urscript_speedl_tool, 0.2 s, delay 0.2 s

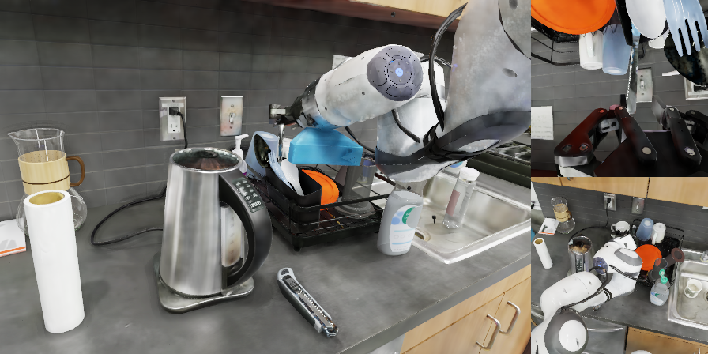R 55 159 719, -31 41 86, -95 -8 -31, 40. Camera 417, 3 37 93, 100 -8 0

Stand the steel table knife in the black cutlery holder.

speedl(in_tool([0.000, 0.005, -0.100, 0.00, 0.00, 0.00]), a=5)
rq_move(139)
